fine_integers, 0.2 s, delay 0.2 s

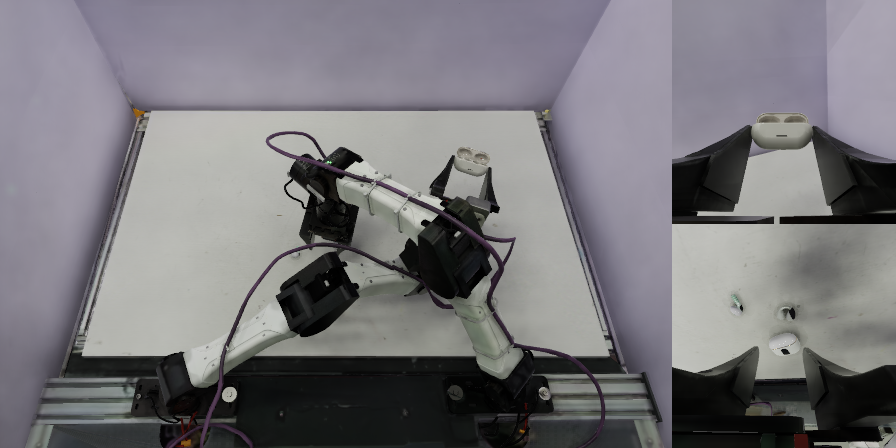R 297 33 82, 10 5 -99, -21 -97 -7, 51. L 379 -254 247, 73 -30 61, -32 -94 -8, 68. Camera -169 6 949, 52 0 -86, -1 -100 -1
29730,3275,8232,-30564,3374,-1472,5065,37925,-25428,24658,12442,-3141,25821,6795

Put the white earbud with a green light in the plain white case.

28070,3019,3745,-31547,1718,-839,5118,40194,-25880,23731,11456,-2927,25856,2694
